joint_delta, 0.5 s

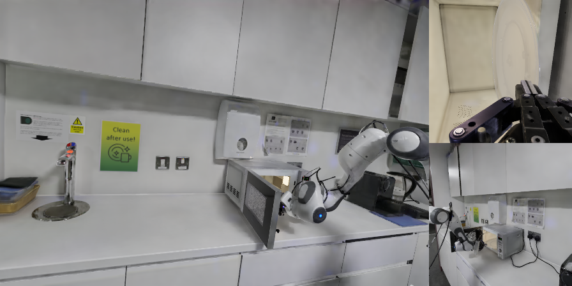R joints -6 17 17 -129 -147 131 67, 687 62 76, 95 -22 -23, -22 4 -97, 1. Camera -113 967 491, 86 -51 -10, -50 -86 11

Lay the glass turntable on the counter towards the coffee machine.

R499500502493501520507523
